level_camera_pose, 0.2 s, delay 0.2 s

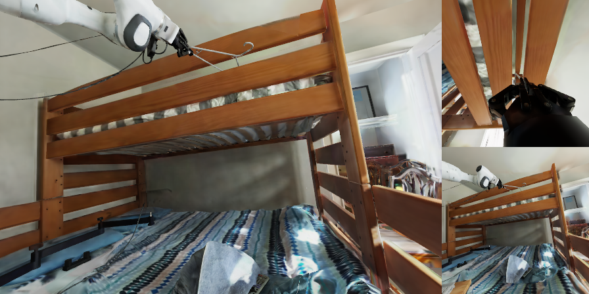R -91 -548 751, 45 2 89, 1 -100 2, 8. Camera 513, 1 -11 99, 100 10 0
R477363438545502589501400502008

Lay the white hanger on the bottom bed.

R472363423544503590500400503000
